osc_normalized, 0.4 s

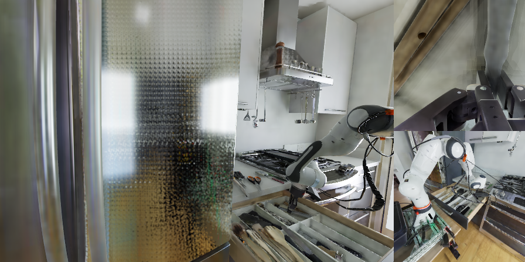R 614 -146 -135, 17 15 -97, -66 75 0, 15. Camera -46 730 429, 93 -35 -9, -35 -94 3

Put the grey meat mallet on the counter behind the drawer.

[-0.140, -0.032, 0.182, -0.115, 0.120, -0.033, 1.00]
